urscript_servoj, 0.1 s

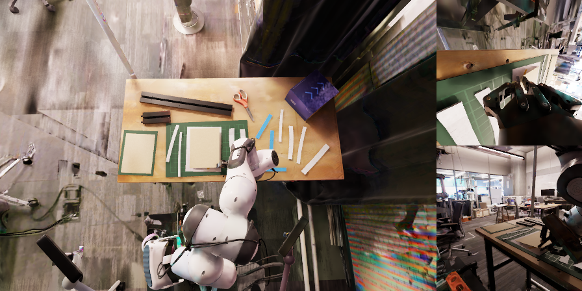R joints -18 15 -10 -135 47 118 -60, 429 -74 30, 4 70 -71, 4 71 70, 9. Camera 225 -60 1308, 24 -1 -97, -3 -100 0
servoj([-0.3078, 0.2550, -0.1803, -2.3513, 0.8237, 2.0623, -1.0462])
rq_move(230)

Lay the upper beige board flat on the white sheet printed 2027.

servoj([-0.3085, 0.2541, -0.1808, -2.3513, 0.8185, 2.0541, -1.0456])
rq_move(254)
